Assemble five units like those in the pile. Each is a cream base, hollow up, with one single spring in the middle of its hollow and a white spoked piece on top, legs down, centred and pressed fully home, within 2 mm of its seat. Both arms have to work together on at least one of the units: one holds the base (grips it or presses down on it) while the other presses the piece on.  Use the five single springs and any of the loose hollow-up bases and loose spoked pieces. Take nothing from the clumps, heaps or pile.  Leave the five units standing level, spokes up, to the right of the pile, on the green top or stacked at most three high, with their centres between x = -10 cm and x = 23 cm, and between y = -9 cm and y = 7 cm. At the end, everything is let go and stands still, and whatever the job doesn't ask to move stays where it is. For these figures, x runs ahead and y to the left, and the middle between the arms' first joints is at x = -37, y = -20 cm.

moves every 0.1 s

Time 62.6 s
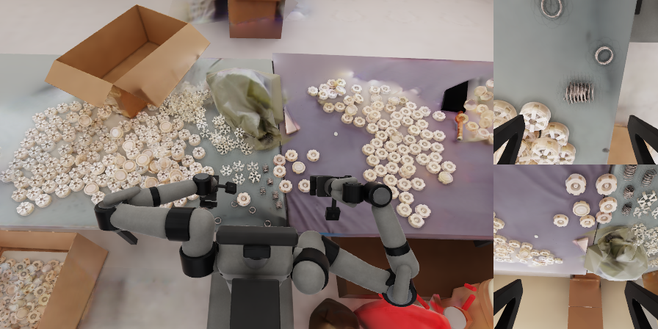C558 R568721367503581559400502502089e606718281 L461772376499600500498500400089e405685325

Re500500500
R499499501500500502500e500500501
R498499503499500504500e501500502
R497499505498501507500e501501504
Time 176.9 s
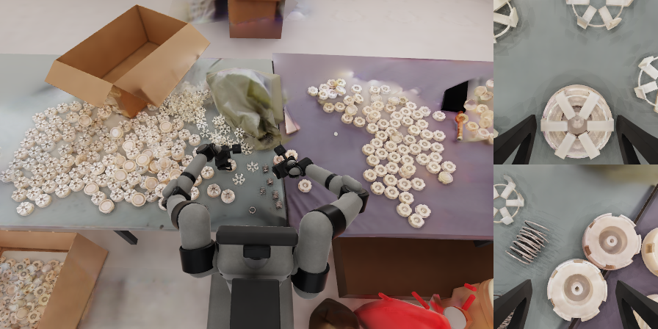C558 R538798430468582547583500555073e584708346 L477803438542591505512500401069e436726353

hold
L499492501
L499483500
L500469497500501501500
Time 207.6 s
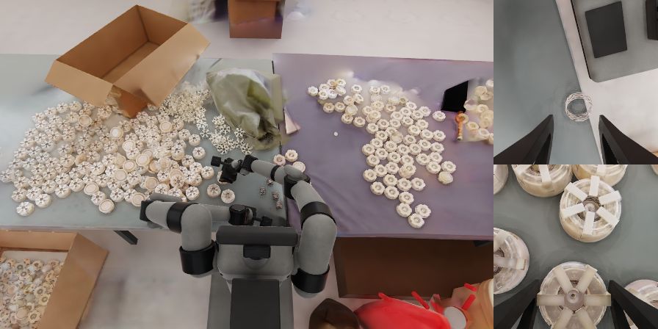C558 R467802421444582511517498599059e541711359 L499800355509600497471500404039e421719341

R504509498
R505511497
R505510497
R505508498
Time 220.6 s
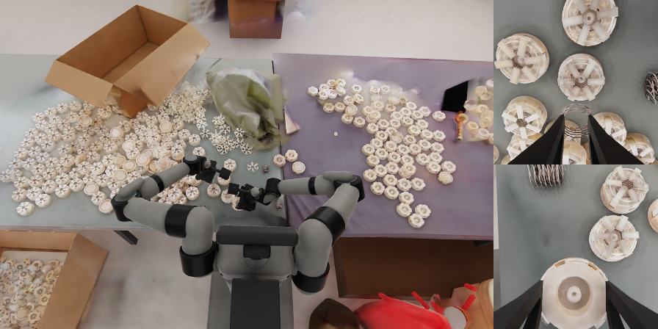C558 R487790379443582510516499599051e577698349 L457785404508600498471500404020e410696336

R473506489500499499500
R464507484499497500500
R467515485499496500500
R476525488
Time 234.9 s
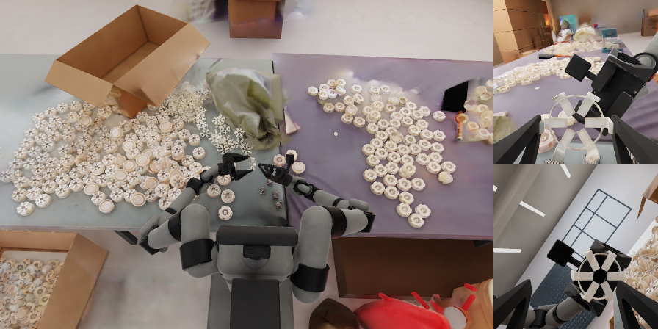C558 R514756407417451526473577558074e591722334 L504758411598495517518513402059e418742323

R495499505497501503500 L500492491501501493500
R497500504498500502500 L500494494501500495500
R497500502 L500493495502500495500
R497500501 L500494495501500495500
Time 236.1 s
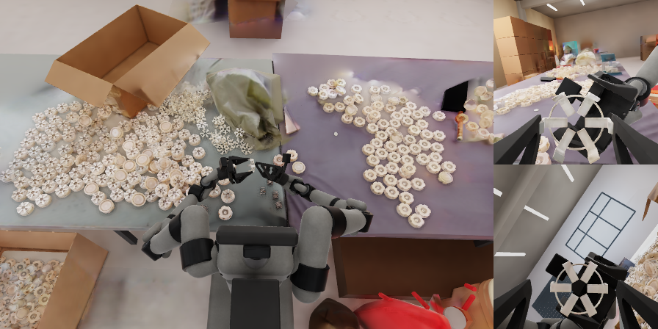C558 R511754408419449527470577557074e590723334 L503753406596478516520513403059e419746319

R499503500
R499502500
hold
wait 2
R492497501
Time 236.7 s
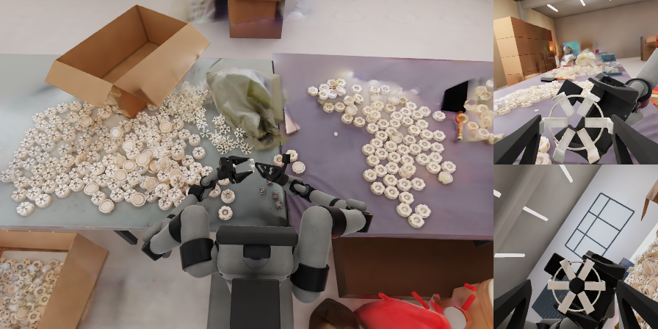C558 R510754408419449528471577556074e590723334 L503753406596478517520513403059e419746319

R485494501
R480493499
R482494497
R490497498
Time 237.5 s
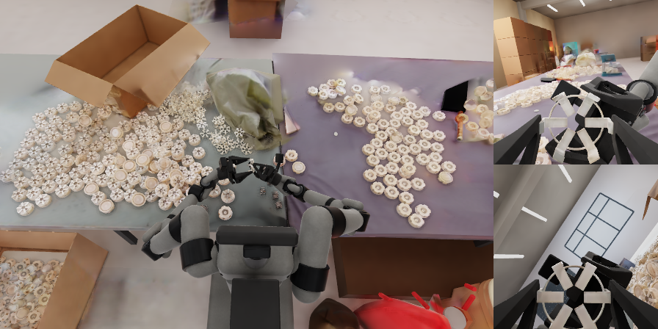C558 R503753408419449528471578556059e588724335 L503753406596477516520513403059e419746319

R503500500
R503499501 L500500500500500501514
R503499501 L500500500500500501514
R503500501500500499506 L500500500500501501510
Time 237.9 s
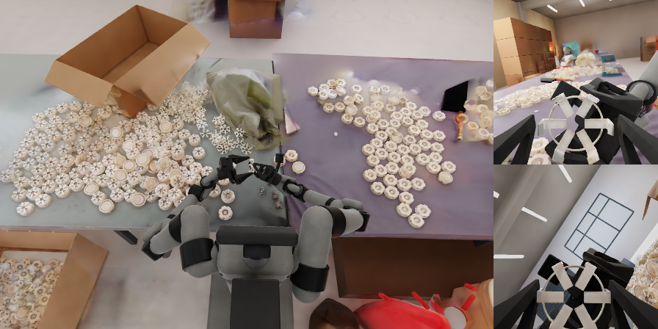C558 R503753408419449528471578556059e588724335 L503753406596477516520513403071e419746319

R503500501
R503499501
R501500500
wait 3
L492498497
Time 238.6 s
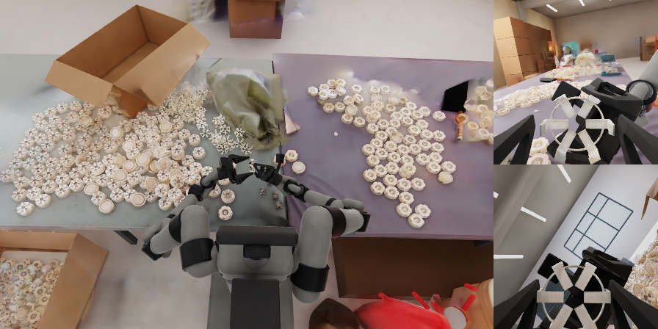C558 R503753407418450528471578555059e589724335 L503753406596478516519513403072e418745319

L485496495500499499500
R503504498501499499500 L475497496499499505500
R507508497502499498500 L472501496498500510500
R501512493505498492500 L468505500497501516495
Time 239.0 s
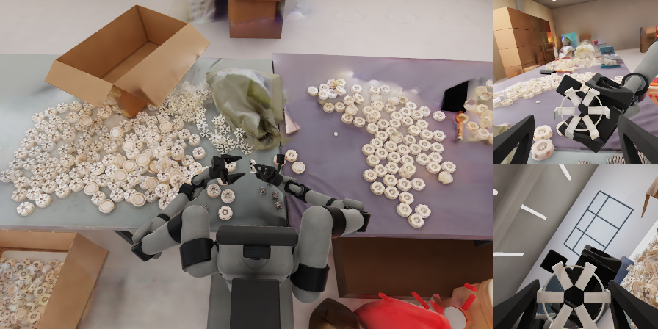C558 R504755406417451526472578556059e589724335 L494752405598487517518513403071e412738317

R493514488507497487500 L469506502497501519495
R488513486509497484500 L471508502498501520491
R487510488510497484500 L471509503498501520494
R487509488510496484500 L470513504497501520491
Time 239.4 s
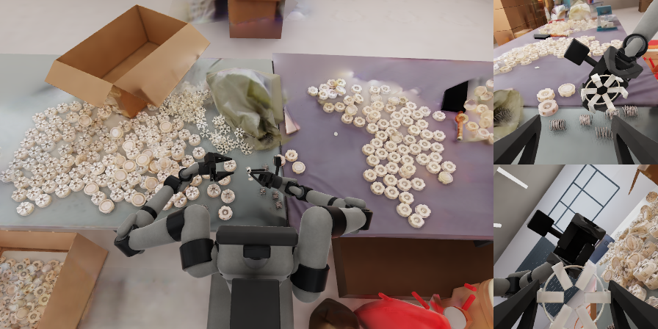C558 R500761401407468518486576563059e590720335 L482756407598513515513514402060e404725318

R486509488510496484500 L469512505497501520495
R487509487510496484500 L469511507498501520493
R487509487510496485500 L469512507498501520500
R485508487510496485500 L469512506497501520500
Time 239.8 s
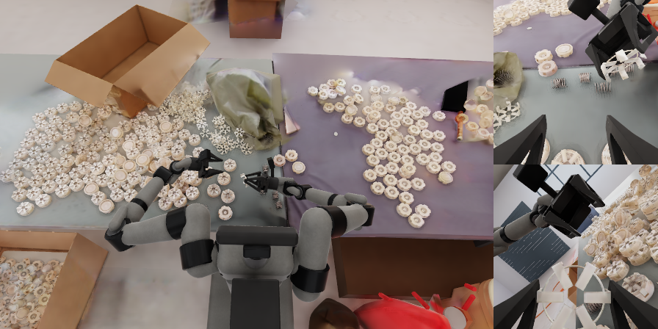C558 R495766396401489510499570571059e590716337 L471760409591540512507514401051e401715320

R484508487510496485500 L470512505497501520500
R484508487510496485500 L470511505498501520500
R485509488511496485500 L471512505497501520500
R484508487511496485500 L472512505497501519500
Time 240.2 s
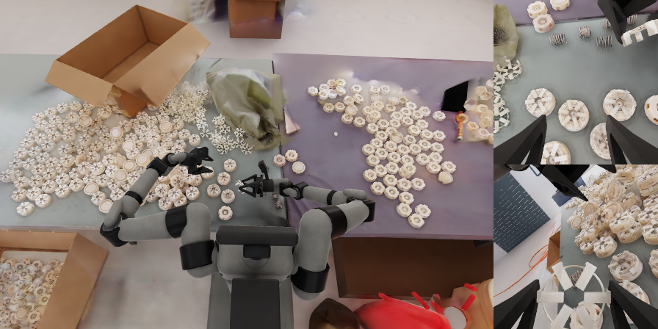C558 R490772390401511505510560580059e589711339 L459765412576564510502513401051e400709322

R484507487510496485500 L473512505497501519500
R484507487510495485500 L473512505497501519500
R485509487510495485500 L473511505496501519500
R485509486509495485500 L474511505496501518500
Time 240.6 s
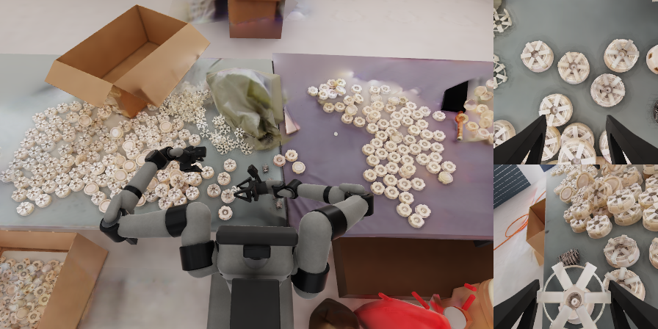C558 R485776386405533502518546587059e587706342 L447769415555583507498509400051e401706324

R484509485509495485500 L474511505497501518500
R484508486510495485500 L476511504497501517500
R484508486510495485500 L479510504497501516500
R485509486510495485500 L484508503498501512500
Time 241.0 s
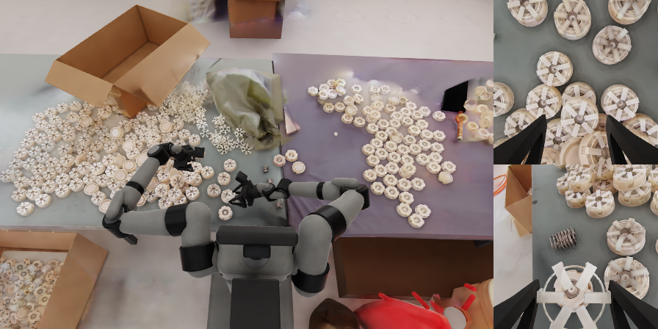C558 R480781381415553502522531593059e583702346 L437773417534594504496505400051e402705327

R485510486510495485500 L487507503498501510500
R485511486509495485500 L489507501498501508500
R484511486509495485500 L492506500498501507500
R486512488510495485500 L493505500499501506500
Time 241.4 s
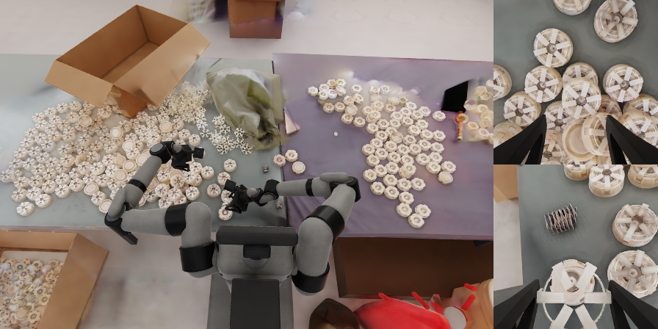C558 R476787376429571505522515596059e575701350 L432774418523597502494504400051e403705329

R487513489510494485500 L492506501499501506500
R491508493506496491500 L495505500499500504500
R493507496504497494500 L497505499498500503500
R498510500504499494500 L497504499498501503500
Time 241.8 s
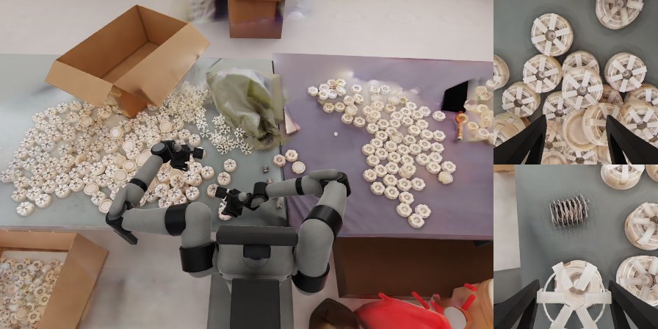C558 R473791373439579507519505598059e569701354 L430775419517599501494502400051e404705330

R498512498504499494500 L497504500499501503500
R495509496503498496500 L498504499499500503500
R498506498502499497500 L500504499
R500506500 L500504498499501502500
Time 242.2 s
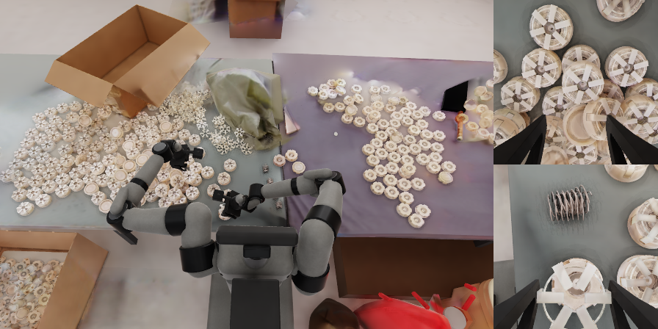C558 R472793373443582509517501599059e566702355 L428775419514599501494502400051e404706330

R500507500e501509499 L499504499
R499508500e501511499 L498504499499501503500
R498507500 L498504499499500503500
R498505503 L499504499499501503500
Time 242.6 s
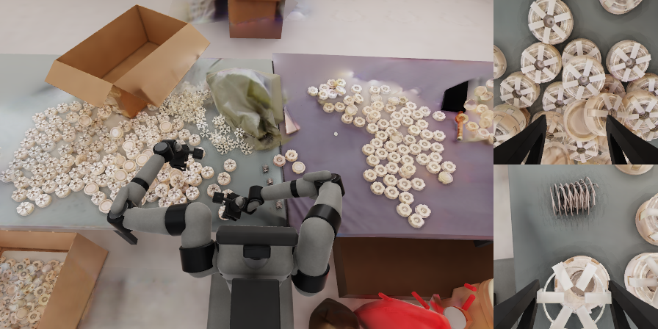C558 R472796372444582509517501599059e566705354 L427776419511599501494502400051e404706331

R499503503 L499504499e502495503
R497501501 L501503498e502495503
R497499501
R498499501 L502500501
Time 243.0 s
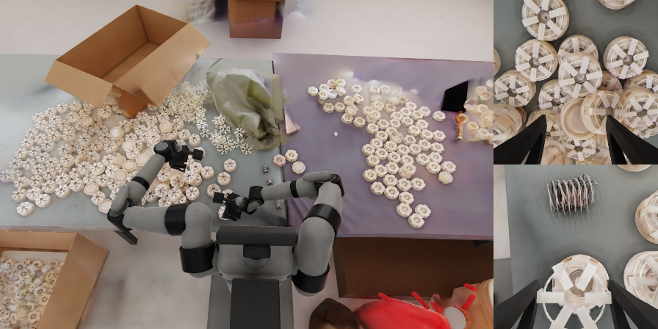C558 R473797372444583509517501599059e565705354 L427777419508600499494500400051e405704331

R498499502 L502501501
R498499502 L502502501
R498499501
L501501500
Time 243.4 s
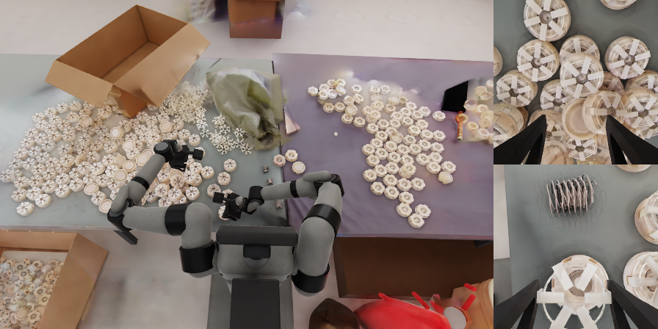C558 R472797372444583509517501599059e565706355 L427777419508600500493500400051e405704331

L501501499
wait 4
R497504504
R494508508
R496511504
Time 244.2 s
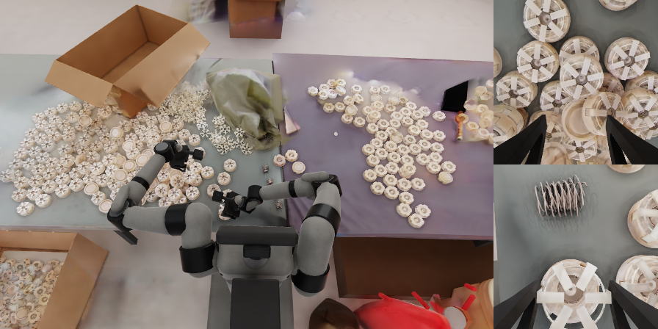C558 R471799375444582511518499598059e564707355 L427777419509600500493500400051e405704331

R498511497
R500509495
R501507496
R501505496
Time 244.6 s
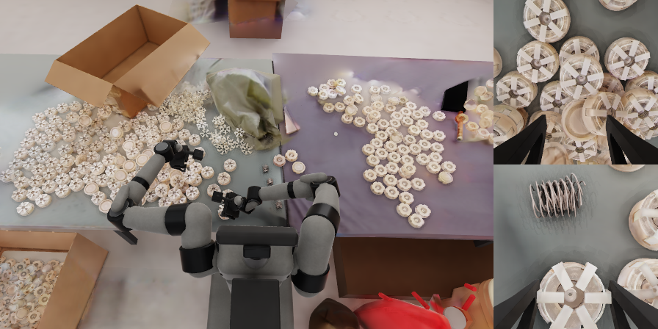C558 R471801375444582511518499598059e563709355 L427777419509600500493500400051e405704331

R501505496
R502506496
R502506496e503507498
R503508495e504508497
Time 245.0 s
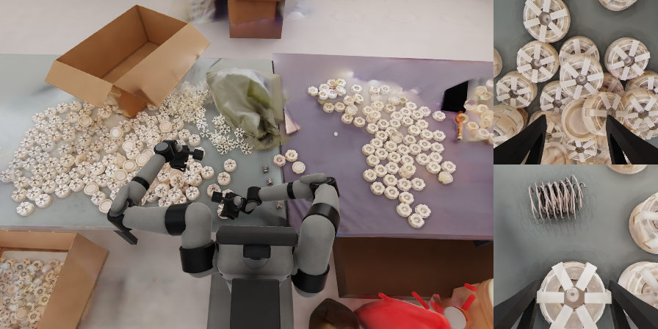C558 R470801376443581512518498598059e563710355 L427777419509600500493500400051e405704331

R505510492
R507511493
R508513493
R508513493
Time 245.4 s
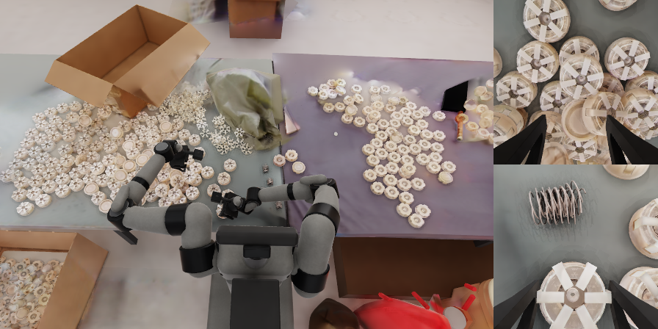C558 R469801376441580512518498598060e563712354 L427777419509600500493500400051e405704331

R509513493498499497500
R510512493498499497500
R508508493
R508503495498499498500
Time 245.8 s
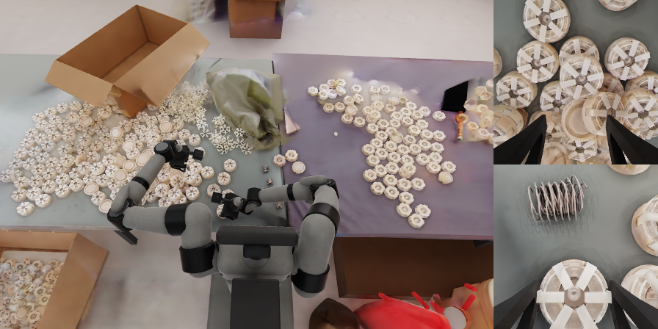C558 R469803375442581511517499598060e563712354 L427777419509600500493500400051e405704331

R508498497498500498500
R504493500
R500490501
R498492500
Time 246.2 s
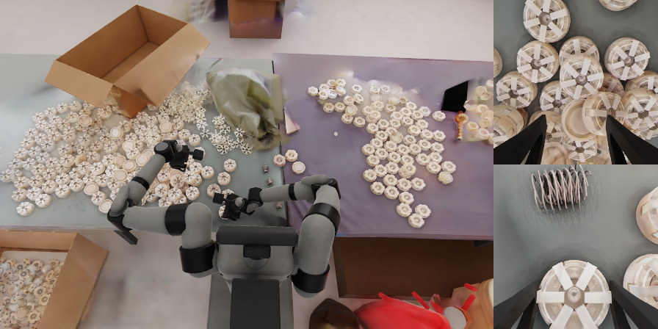C558 R471803374444582510517500598060e564711354 L427777419509600500493500400051e405704331

R498494499
R498496500
R498496499
R498496499
R498496499
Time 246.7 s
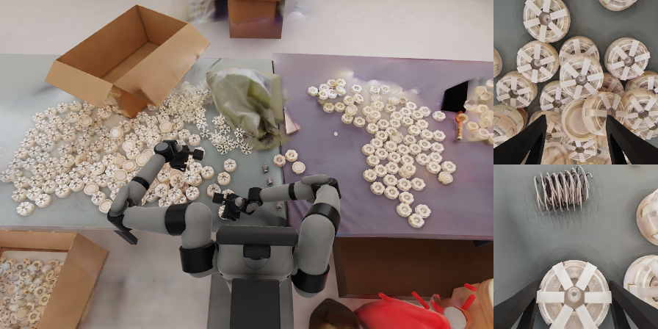C558 R471802374444582510517500599060e564711354 L427777419509600500493500400051e405704331

R498497500
R499498501
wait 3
R501503498
R501506497
R502507496
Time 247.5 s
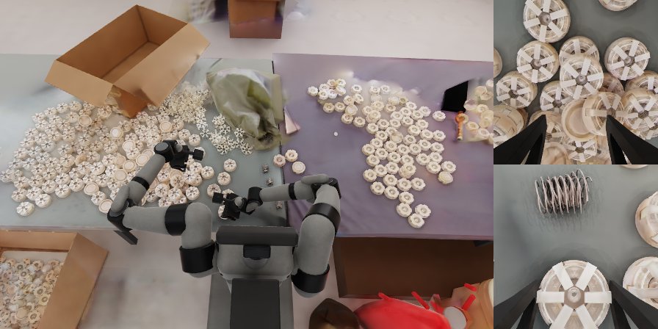C558 R471802374443582510517500599060e564711354 L427777419509600500493500400051e405704331

R503507497
R503506498
R503505499
R503504500501500500514
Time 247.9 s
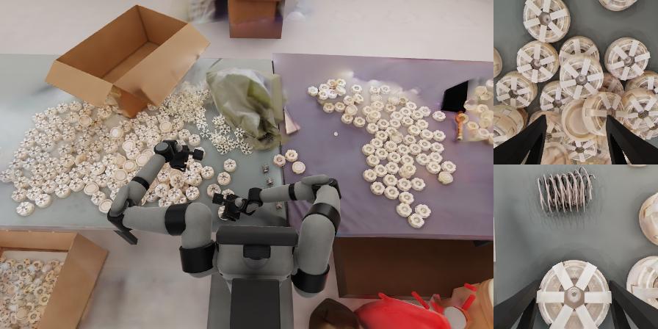C558 R471802374443582509517501599061e564711354 L427777419509600500493500400051e405704331

R502504500501500500510
R502504500500500499507
R502503500
R502493501e506500498
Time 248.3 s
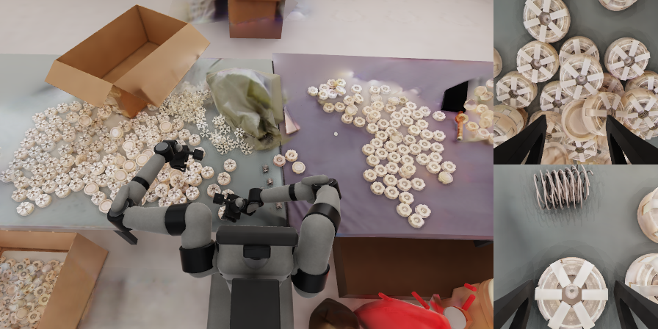C558 R472803374444582510517500598070e565711354 L427777419509600500493500400051e405704331

R503484501e510495498
R512474500
R524471497
R534473501
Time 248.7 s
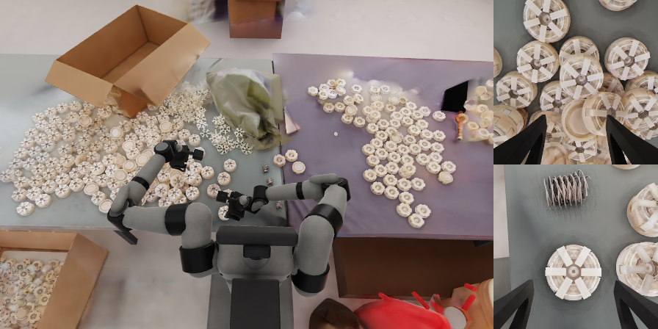C558 R478794373443582510517500599070e572705352 L427777419509600500493500400051e405704331

R534480503
R529485500
R517489500
R513491499
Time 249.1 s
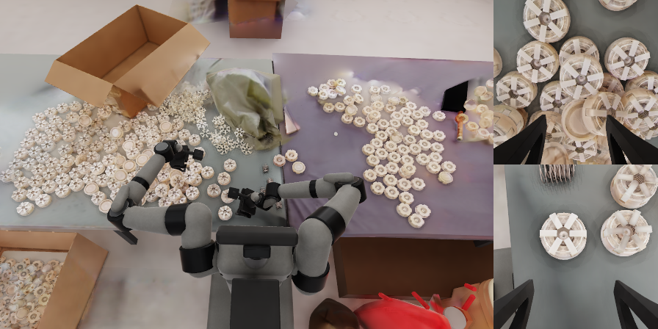C558 R488789374444582511518500598070e580697348 L427777419509600500493500400051e405704331

R512492497
R512492497
R511493500
R507494499
